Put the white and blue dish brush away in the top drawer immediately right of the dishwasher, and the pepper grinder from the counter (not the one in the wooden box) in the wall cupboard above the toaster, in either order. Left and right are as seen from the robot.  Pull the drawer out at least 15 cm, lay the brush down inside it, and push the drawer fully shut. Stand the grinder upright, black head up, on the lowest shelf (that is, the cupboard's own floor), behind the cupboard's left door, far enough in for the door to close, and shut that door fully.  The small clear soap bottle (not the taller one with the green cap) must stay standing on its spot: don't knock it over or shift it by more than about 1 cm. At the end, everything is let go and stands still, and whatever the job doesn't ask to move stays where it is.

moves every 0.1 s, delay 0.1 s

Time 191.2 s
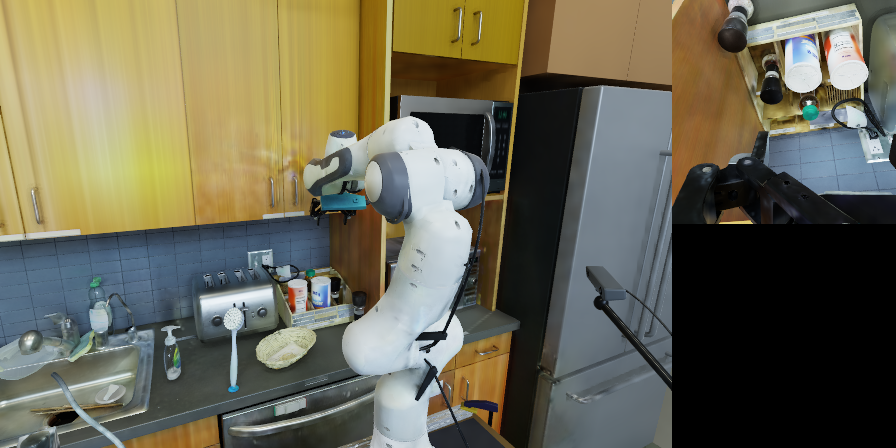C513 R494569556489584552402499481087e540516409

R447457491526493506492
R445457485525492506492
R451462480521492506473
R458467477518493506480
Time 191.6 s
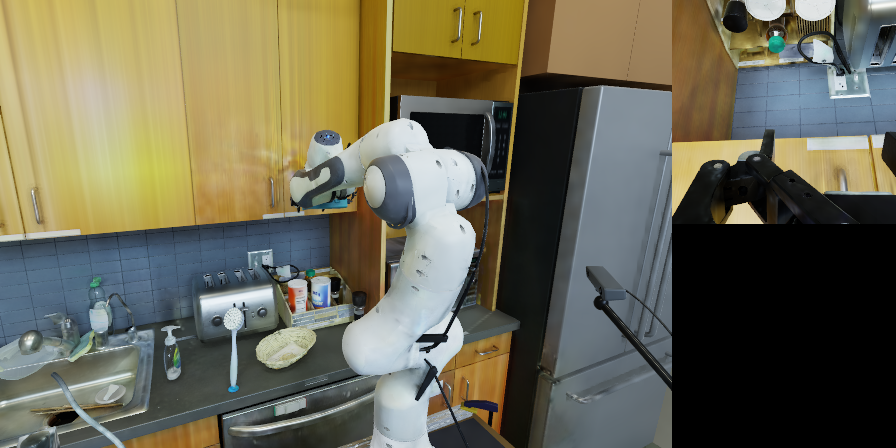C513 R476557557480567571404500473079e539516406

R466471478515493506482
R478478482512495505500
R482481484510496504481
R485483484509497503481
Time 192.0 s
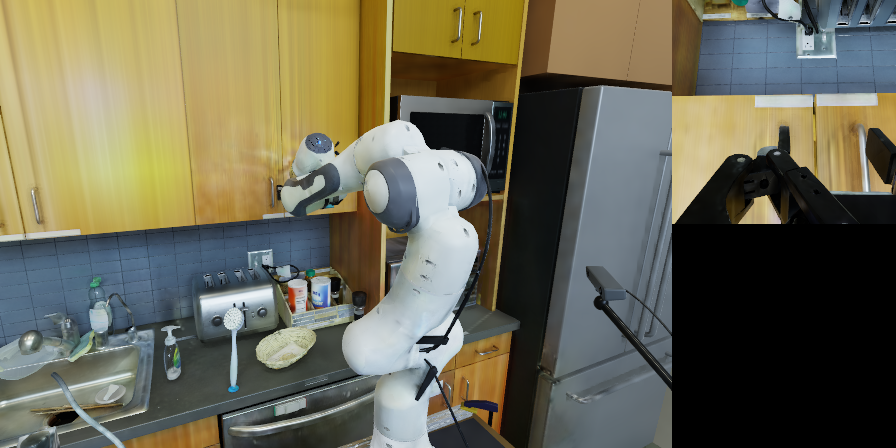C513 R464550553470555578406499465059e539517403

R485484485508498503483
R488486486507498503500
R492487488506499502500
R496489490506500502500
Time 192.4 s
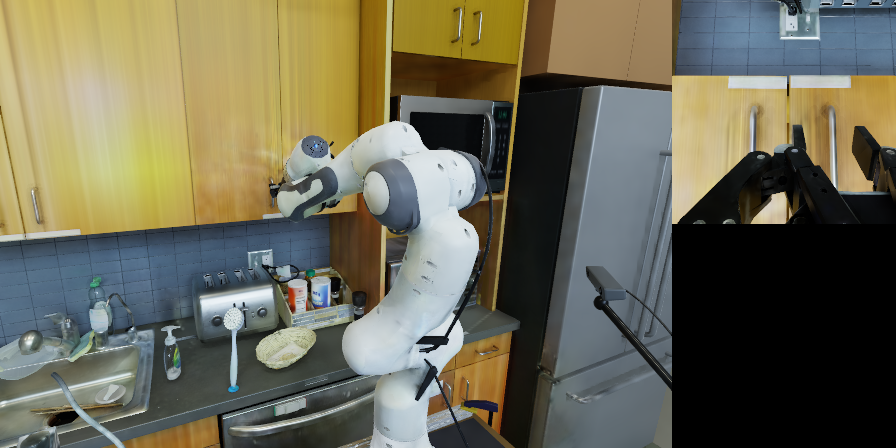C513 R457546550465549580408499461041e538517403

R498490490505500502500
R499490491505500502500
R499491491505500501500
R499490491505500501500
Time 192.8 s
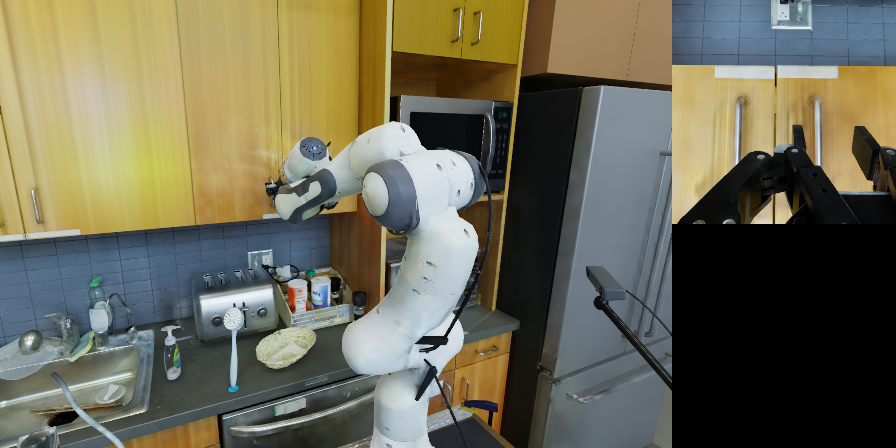C513 R454545549463546581409499459041e538517402

R501492492504501501500
R503493493503501501500
R506494494502502501500
R507495494
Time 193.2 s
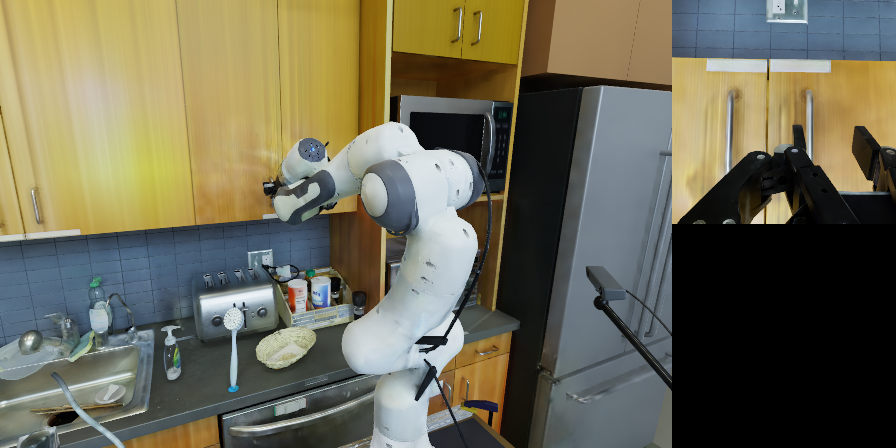C513 R453544549462544581409500458041e537517402

R507495494
R507495494
R506495494
R504497495
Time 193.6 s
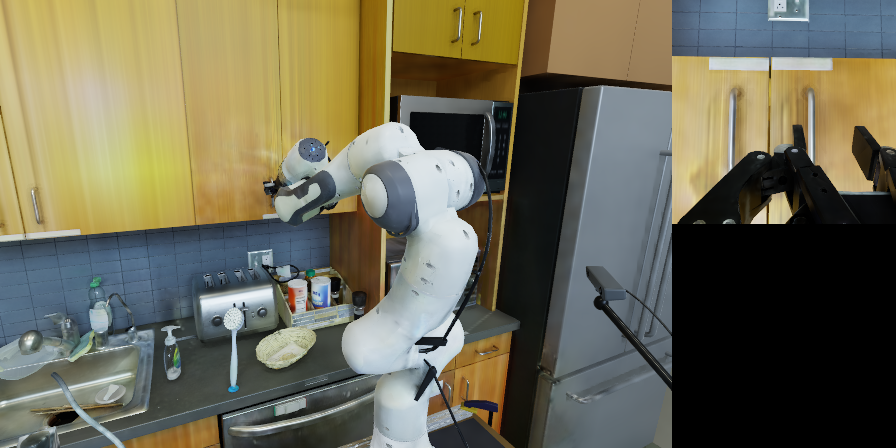C513 R453543548463543582409499459041e537517401

R502499497
hold
hold
R499500503
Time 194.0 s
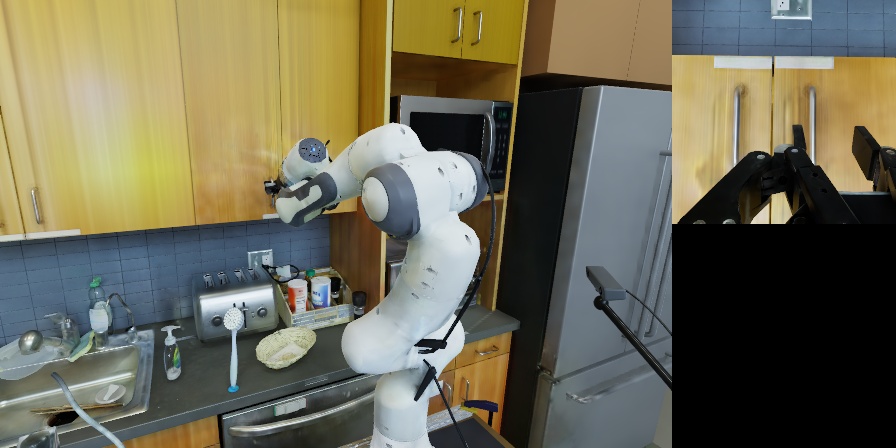C513 R454542547463542583409500460041e537518399

R499500503
R498500502
R498500502
R498500502
R498500502
R498500502
R491501515
R484503529
R483503531
R478503539500499500495
R475503543500499500495
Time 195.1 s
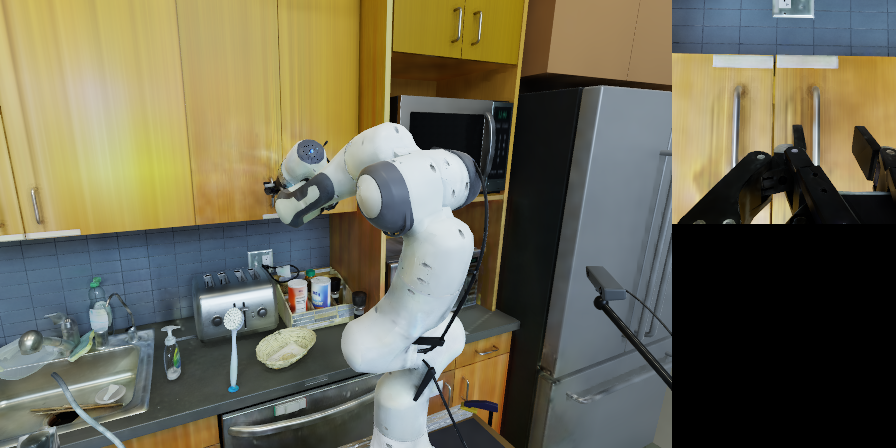C513 R453543551464542583408500460041e535517403

R475502543500499501494
R475501541
R478500537
R480499532
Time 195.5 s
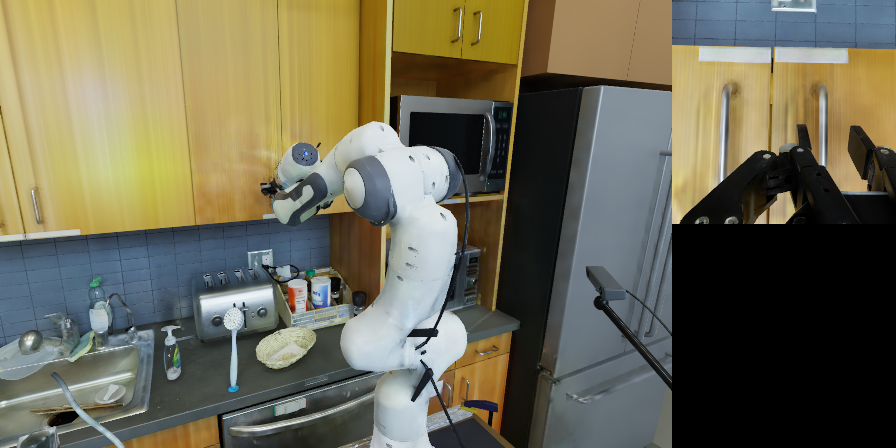C513 R448545561463542583409501459035e530516413

R484497524
R487497517
R490496512
R492497509
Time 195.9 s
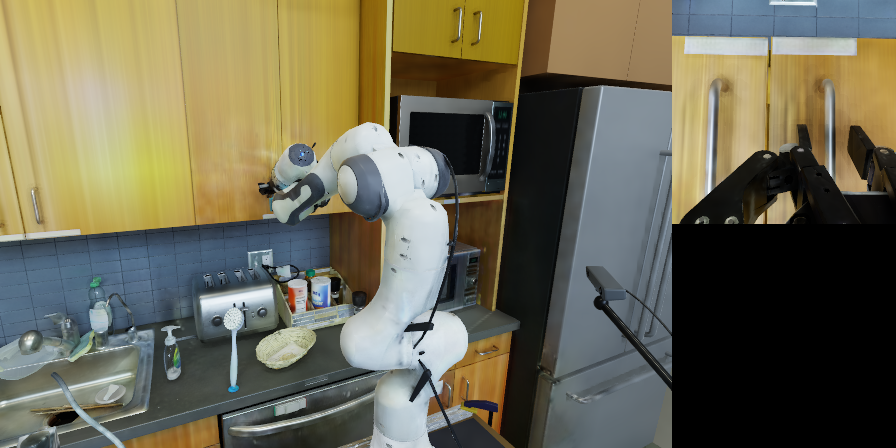C513 R445546568463542583409500459035e528516420

R493497507
R494498506
R495498506500500500466
R495498505499500500466
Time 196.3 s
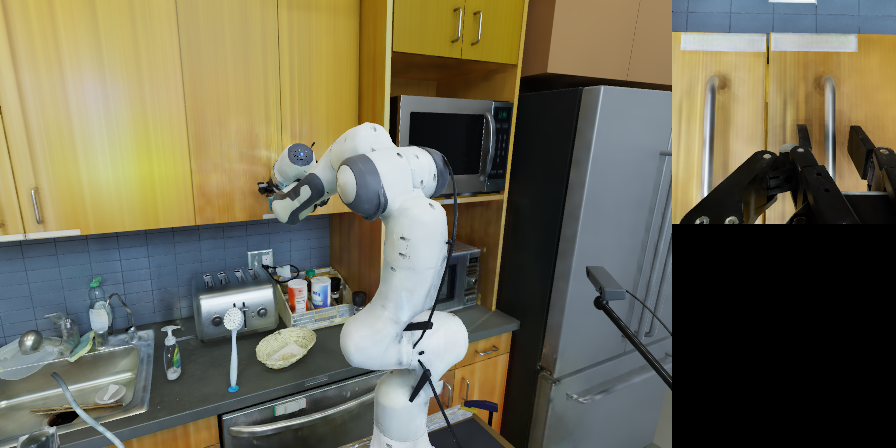C513 R445545568463542583409500459034e528516421

R495498505499500500468
R495499505499500500485
R499499503499500500492
R499499503499500500492
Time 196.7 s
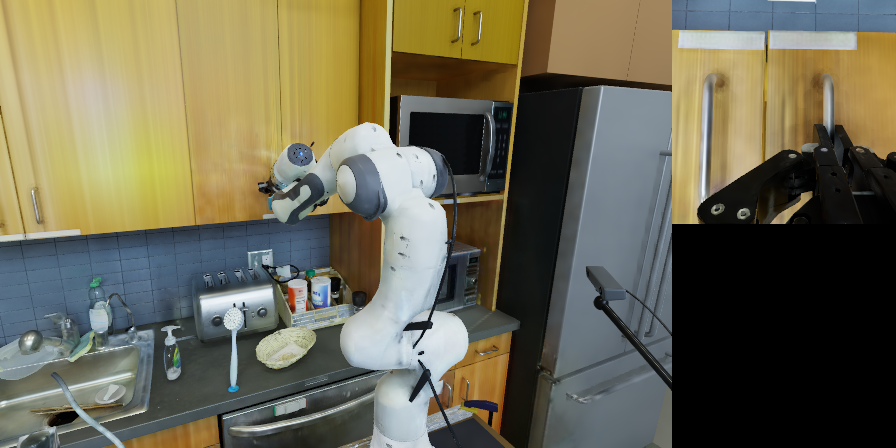C513 R444545568463542583409500459009e528516421

R499499503499500500492
R499499503
R499499503
R499499503
R499499503
R500499500
R501499497
R503499490
R505499483
R507499472
R510499461
R511499447
R511499437
R508499430
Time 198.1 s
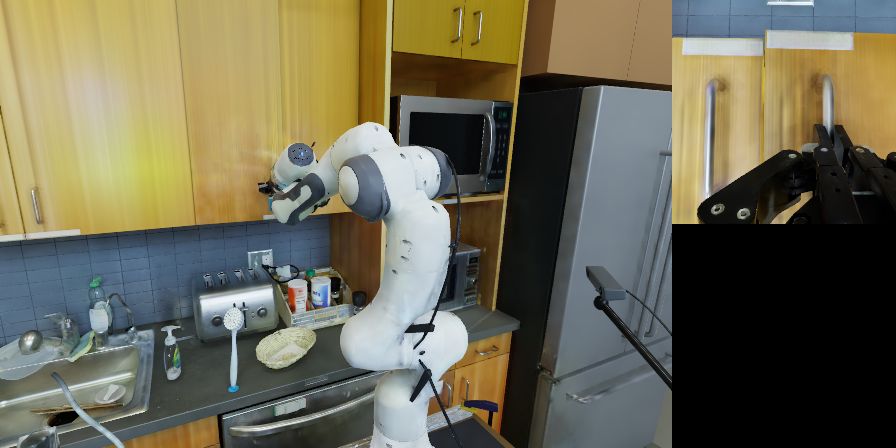C513 R445545564463542583409499460009e529516417

R505499426500501499492
R502499435
R498499436499504500492
R495499436499506501492
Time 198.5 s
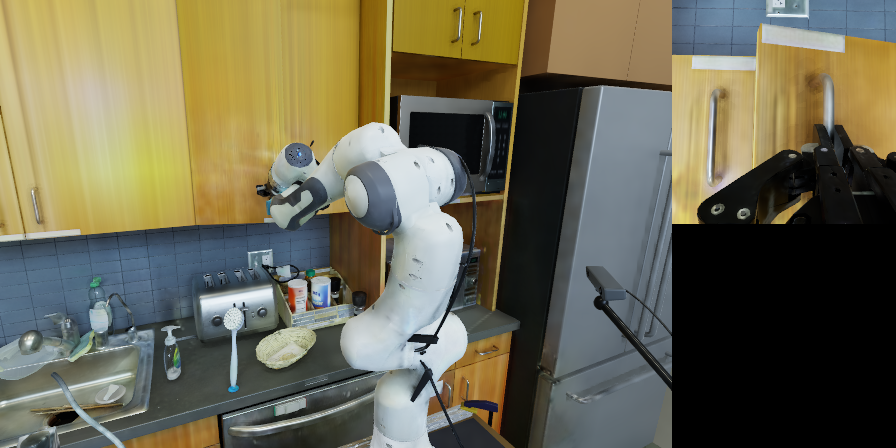C513 R447545550465542584408501461009e531517403

R494499445500506501492
R490499443501508501492
R487499442501510501492
R487499449501509501492
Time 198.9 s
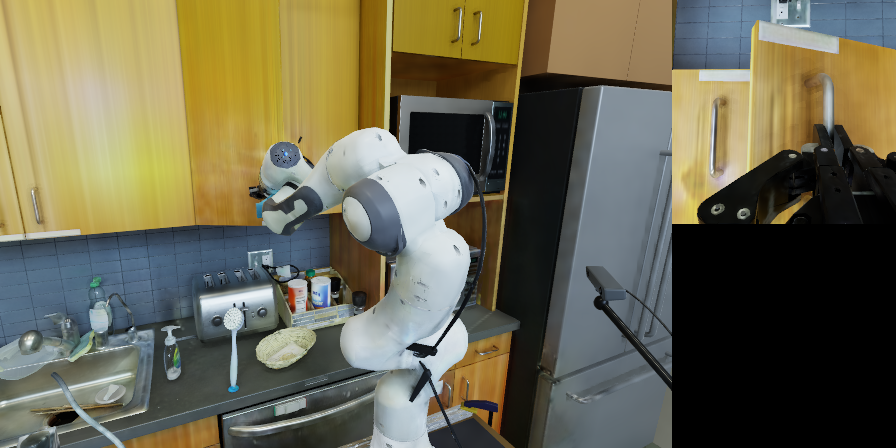C513 R446545537472543586405501469009e529521390

R483499447501509501492
R479499446501510501492
R480499453500508502492
R476499453500509502492
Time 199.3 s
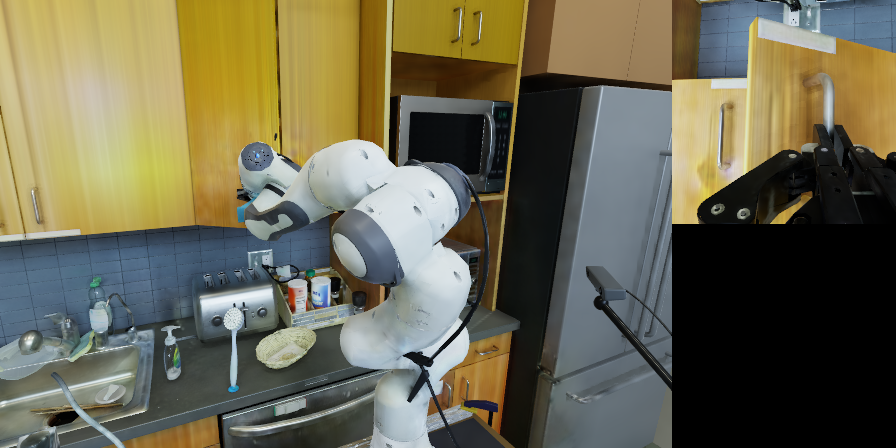C513 R442545525484543589402501481009e525527378

R473499453500510502492
R476499462500508502492
R473499462500509501492
R470499461499510501492
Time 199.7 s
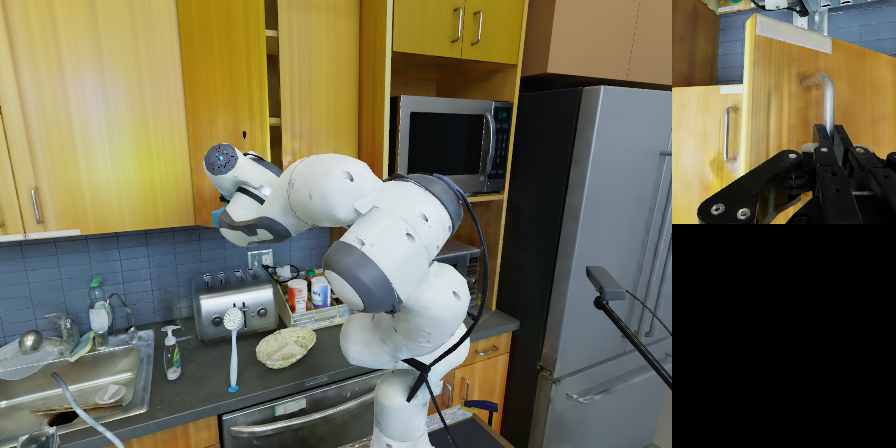C513 R436545514494542591400501493009e521532371

R473499468499509502492
R470499468499509502492
R469499471499508502492
R470499473499508502492
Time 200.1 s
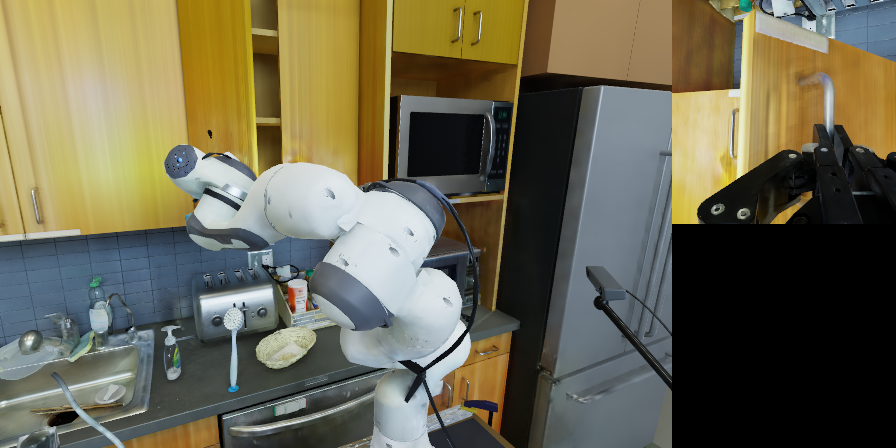C513 R429545505504541591400501504009e515535369

R477499481499505501492
R479499485499504501492
R482499488499504501492
R484499490499504502492
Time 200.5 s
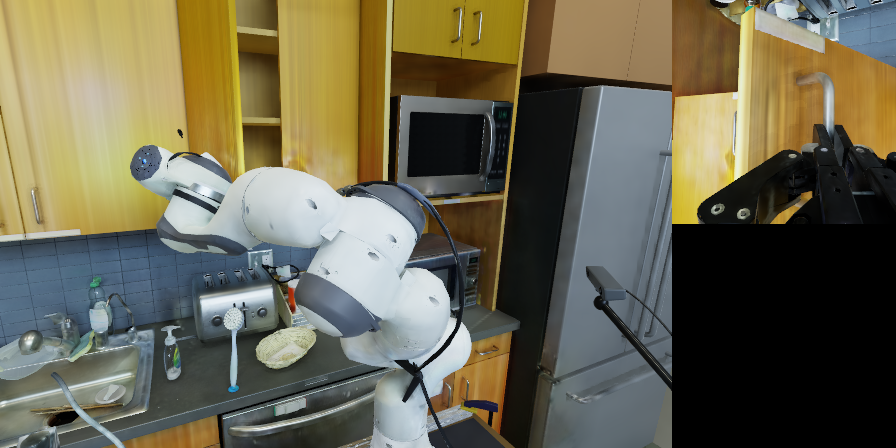C513 R422545499511541591401501511009e510537369

R485499491499504502492
R486499492499503502492
R487499493499502501492
R488499494499502501492
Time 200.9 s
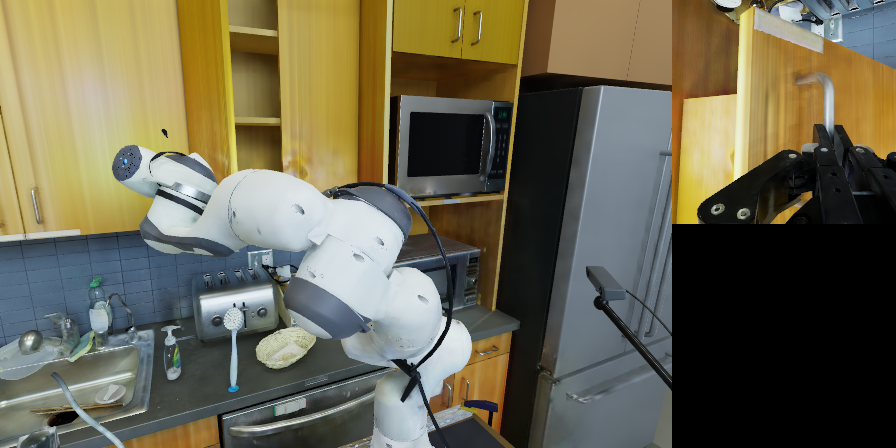C513 R419545497515541590401501516009e506538370

R489499494499502501492
R490499495
R492499496
R494499498
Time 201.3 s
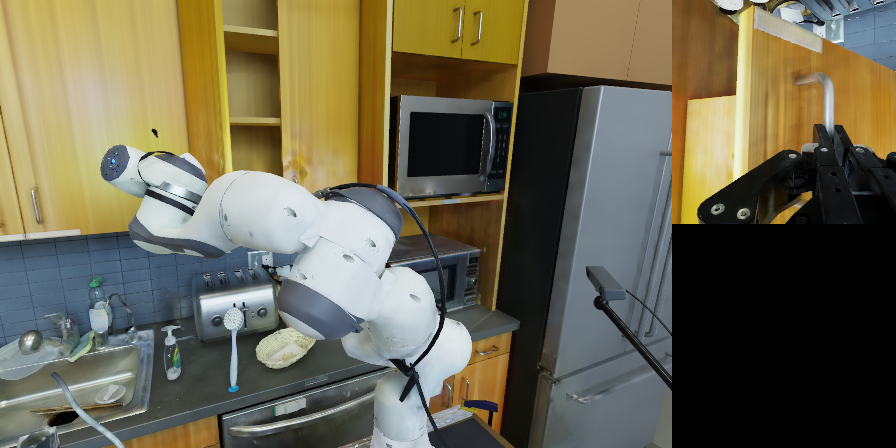C513 R416545495517541589402501518009e504539371

R496499499
R497499500
R498499500
R498499500
R498499500
